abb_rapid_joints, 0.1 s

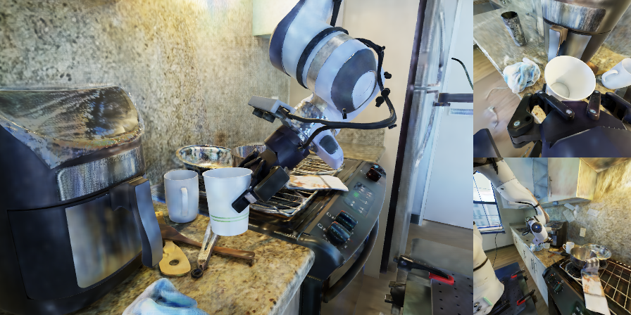R joints 5 -1 6 -150 112 153 40, 494 133 127, 53 53 -66, 70 -71 -1, 80. Camera 220 542 335, 52 -82 -25, -84 -54 0
MoveAbsJ [4.6,-1.2,5.5,-149.8,112.4,153.0,40.2], vmax, fine, tool0;
g_MoveTo 79.9;

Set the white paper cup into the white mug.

MoveAbsJ [3.2,2.3,4.1,-143.6,108.1,154.5,45.3], vmax, fine, tool0;
g_MoveTo 80.1;
